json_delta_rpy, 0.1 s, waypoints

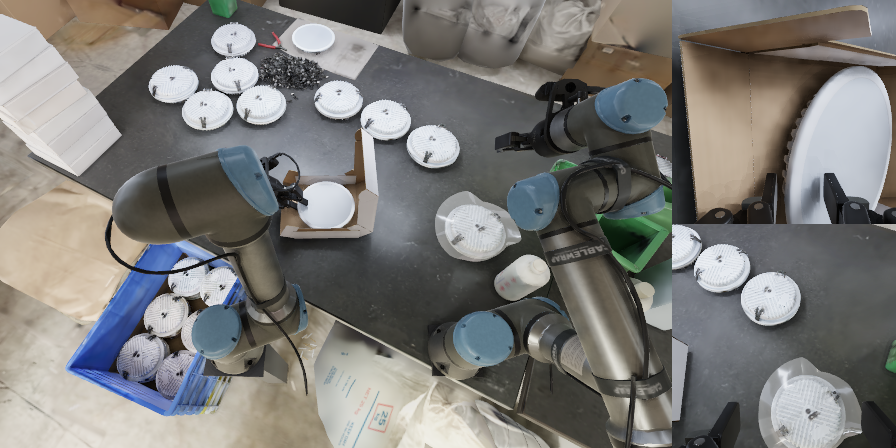R 378 -368 421, 49 -1 -87, -1 -100 1, 88. L 446 157 33, 3 -69 -73, 3 -73 69, 38. Camera -149 45 1041, 46 -1 -89, 2 -100 2

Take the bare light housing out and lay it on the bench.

{"left": {"position": {"x": -0.4, "y": -0.4, "z": 0.0}, "rotation": {"roll": 0.0, "pitch": 0.1, "yaw": 0.1}, "grip": 0.00}}
